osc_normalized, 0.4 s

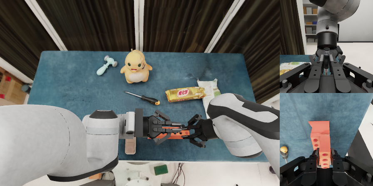R 330 -198 101, -3 57 -82, -100 -5 0, 22. L 330 -136 203, 5 -100 -8, -100 -5 0, 11. Camera 194 -9 831, 39 2 -92, 6 -100 0

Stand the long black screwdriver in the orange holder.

[0.000, 0.000, 0.000, 0.000, 0.000, 0.000, 0.99, -0.002, 0.001, -0.002, 0.000, 0.000, 0.000, 1.00]
